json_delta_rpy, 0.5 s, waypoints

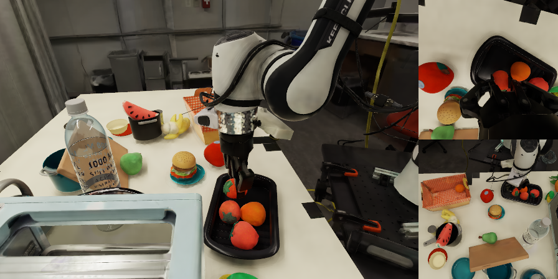R 453 117 42, -5 1 -100, -51 86 3, 36. Camera 398 568 439, 23 -84 -50, -97 -25 -2

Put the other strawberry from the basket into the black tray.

{"arm": {"position": {"x": 4.7, "y": 0.9, "z": -15.6}, "rotation": {"roll": 0.6, "pitch": -1.5, "yaw": -0.2}, "grip": 0.00}}
